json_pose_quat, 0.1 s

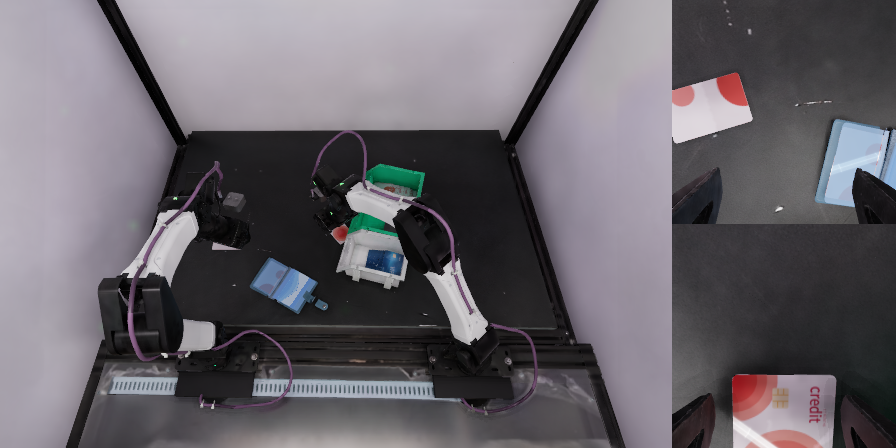R 392 35 20, 23 19 -95, 63 -77 0, 62. L 281 284 126, 29 -18 -94, -28 -96 10, 66. Camera -182 -3 965, 51 3 -86, 2 -100 -2
{"right": {"position": [0.392, 0.035, 0.020], "rotation": [0.051, -0.930, -0.333, -0.144], "gripper": 0.062}, "left": {"position": [0.281, 0.284, 0.126], "rotation": [0.073, 0.976, -0.130, 0.158], "gripper": 0.066}}

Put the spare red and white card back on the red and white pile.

{"right": {"position": [0.392, 0.033, 0.012], "rotation": [0.051, -0.932, -0.329, -0.143]}}
